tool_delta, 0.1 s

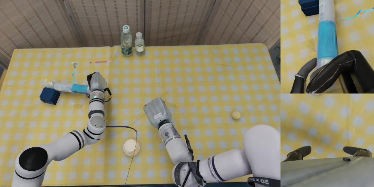R 60 745 219, 0 100 0, -53 0 85, 64, tips -16 88 130, -25 141 137, -30 87 92, -42 91 72, -59 88 68. L -244 793 365, -57 82 0, 28 20 94, 38, tips 5 92 119, 25 125 139, 32 81 94, 39 80 74, 53 87 60. Camera 872, -1 92 40, 100 1 0

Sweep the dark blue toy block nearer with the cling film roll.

R500500500500500500507t500500500i500500500 L502484504501500498462t500500500i500500500
